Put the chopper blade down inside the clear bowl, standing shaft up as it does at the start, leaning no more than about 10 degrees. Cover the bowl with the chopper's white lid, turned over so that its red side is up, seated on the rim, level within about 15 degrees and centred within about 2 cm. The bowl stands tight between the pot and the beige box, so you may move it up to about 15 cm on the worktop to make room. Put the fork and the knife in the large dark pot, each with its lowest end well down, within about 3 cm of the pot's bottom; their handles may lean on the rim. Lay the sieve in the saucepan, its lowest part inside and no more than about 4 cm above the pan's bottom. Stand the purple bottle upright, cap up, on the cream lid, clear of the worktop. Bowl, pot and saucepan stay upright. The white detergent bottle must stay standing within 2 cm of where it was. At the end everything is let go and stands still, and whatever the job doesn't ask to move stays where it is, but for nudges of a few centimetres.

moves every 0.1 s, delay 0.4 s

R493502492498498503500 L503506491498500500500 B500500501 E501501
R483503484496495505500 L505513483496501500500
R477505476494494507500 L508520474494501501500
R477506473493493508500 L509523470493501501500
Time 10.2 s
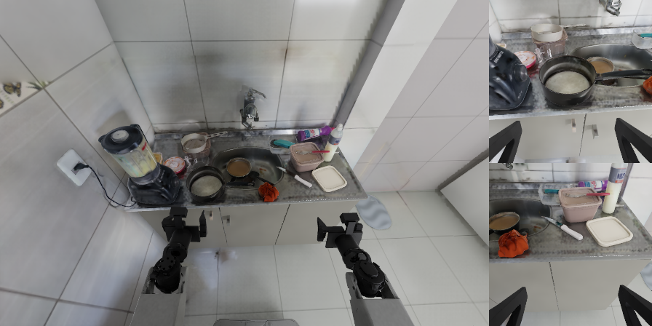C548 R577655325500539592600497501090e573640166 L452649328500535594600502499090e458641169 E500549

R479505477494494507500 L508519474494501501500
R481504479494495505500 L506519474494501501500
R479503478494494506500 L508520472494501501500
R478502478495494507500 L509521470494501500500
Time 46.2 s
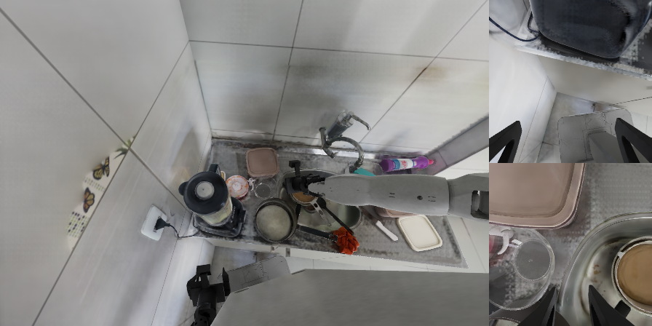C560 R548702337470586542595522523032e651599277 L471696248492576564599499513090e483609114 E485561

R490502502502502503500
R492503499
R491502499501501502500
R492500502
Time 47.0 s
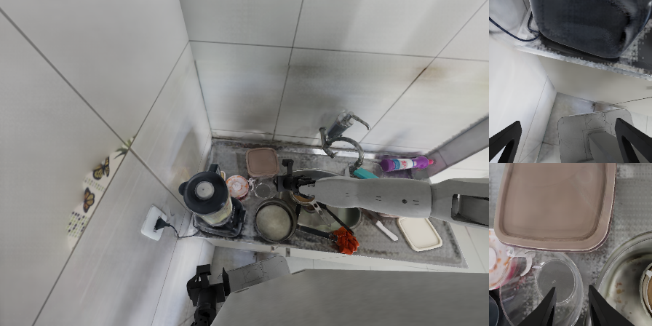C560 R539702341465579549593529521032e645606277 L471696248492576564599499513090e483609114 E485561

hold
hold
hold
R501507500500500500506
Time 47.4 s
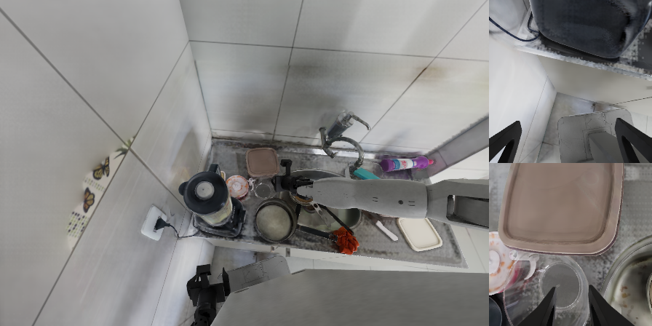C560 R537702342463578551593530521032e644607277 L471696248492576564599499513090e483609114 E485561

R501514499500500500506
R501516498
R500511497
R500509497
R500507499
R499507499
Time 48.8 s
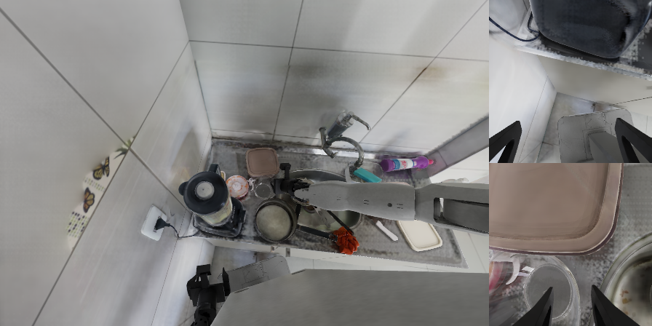C560 R538712342464578551593530520037e641611276 L471696248492576564599499513090e483609114 E485561

R500500498500500500490
R500499499500500500490
R500499499500500500490
R500499499500500500492
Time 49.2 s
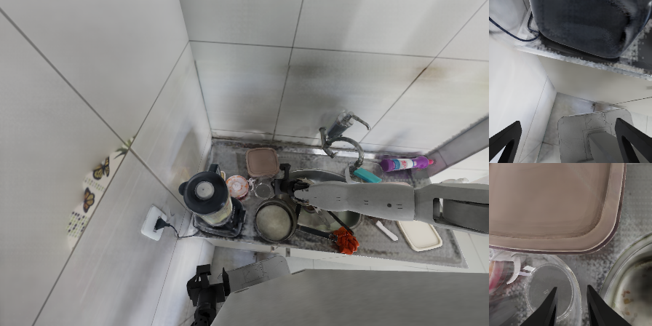C560 R537712342463578551593531521026e641611276 L471696248492576564599499513090e483609114 E485561

R500499500500500500494
R500499500500500500495
R500498500500500500495
R500498500500500500495
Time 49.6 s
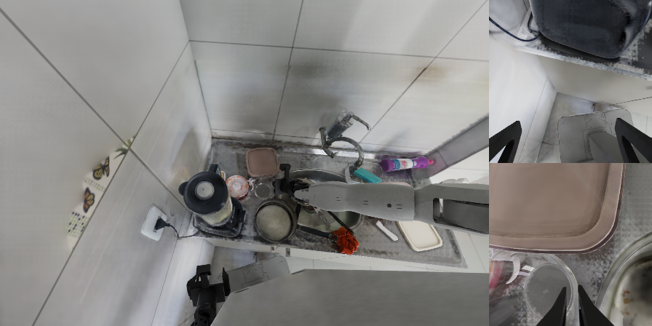C560 R538712342463578551593531520008e641611276 L471696248492576564599499513090e483609114 E485561

R500499500500500500495
R500499500500500500505
hold
hold
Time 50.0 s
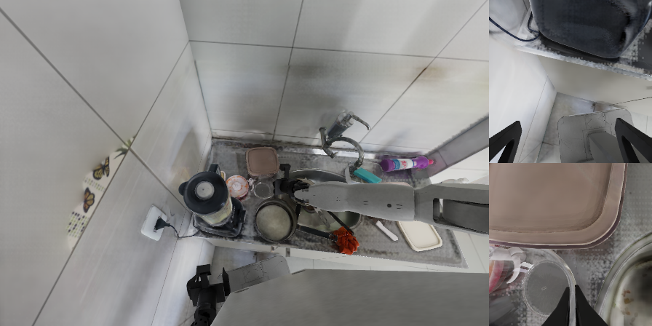C560 R537712342463578551593531521006e641611276 L471696248492576564599499513090e483609114 E485561

hold
R513498499
R525498498
R536499499
R540499500
R535493499
R531487498
R518474498
R508463501e518481493
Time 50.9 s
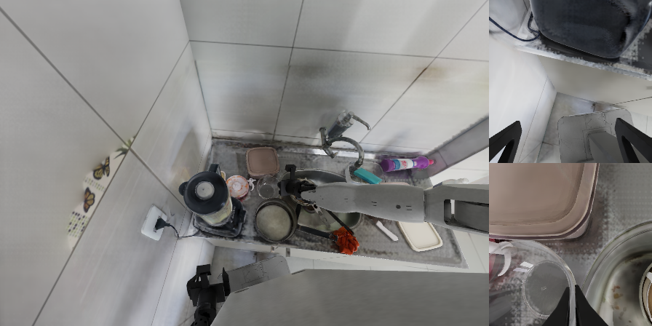C560 R545712341462577551593531521006e646608274 L471696248492576564599499513090e483609114 E485561

R498453502e516481494
R495450503
R489459513
R485466527
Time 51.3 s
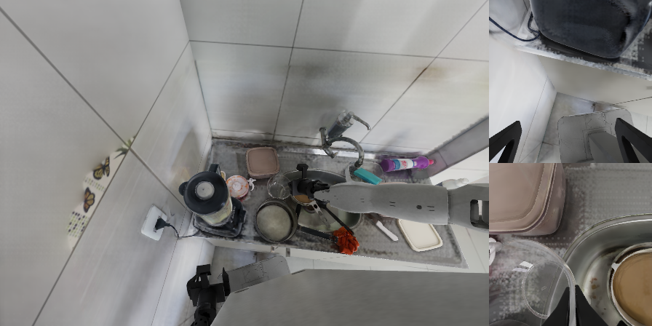C560 R556705340464579550593530521006e654600271 L471696248492576564599499513090e483609114 E485561

R484479538
R480487541
R482495532
R483497530e481515510
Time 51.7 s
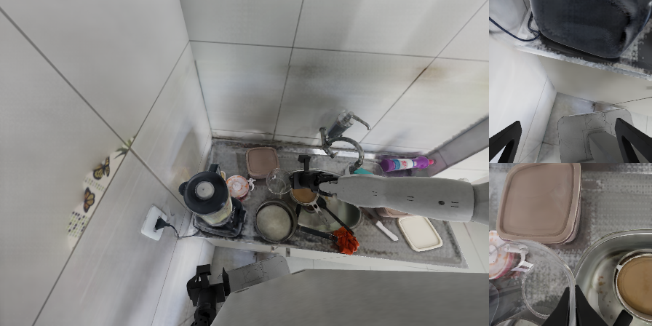C560 R553691342463579550593530521006e657596271 L471696248492576564599499513090e483609114 E485561

R482497532e479516510
R483498530
R483497528
R484496528
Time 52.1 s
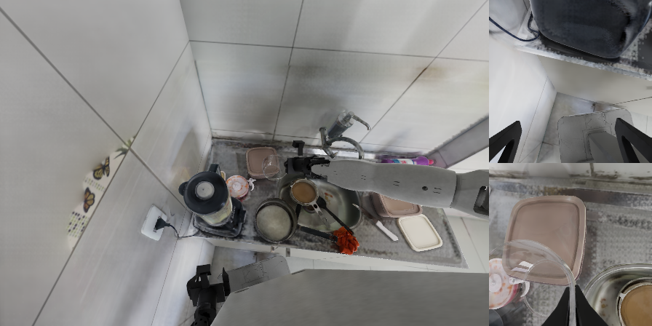C560 R547687357464578551593530520006e651599277 L471696248492576564599499513090e483609114 E485561

R486495527
R488494523
R491496518
R492499514
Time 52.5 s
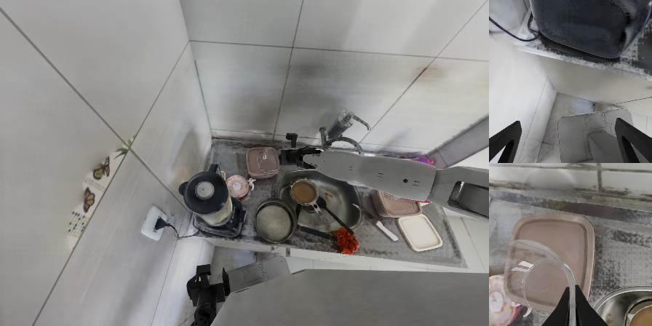C560 R542688367464579550593530520006e644604281 L471696248492576564599499513090e483609114 E485561

R493501511e490507502
R495500510e491506501
R496498505
R498502501
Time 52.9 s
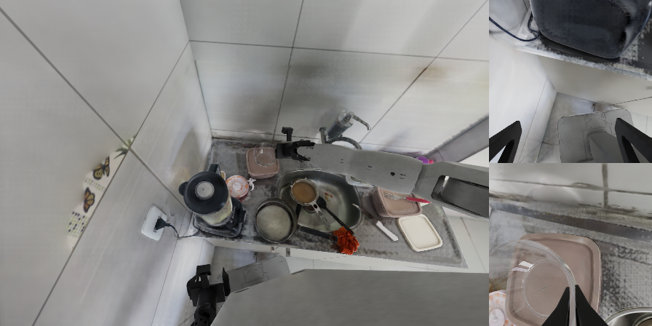C560 R539688375464578551593530520006e638606285 L471696248492576564599499513090e483609114 E485561

R499504500
R499506500
R499506500
R499503500
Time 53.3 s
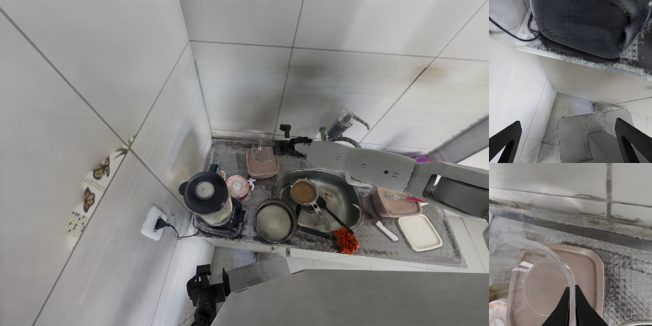C560 R537688378463578551593531520006e636608286 L471696248492576564599499513090e483609114 E485561

R499499501
R499498501
R499497502
R499497501
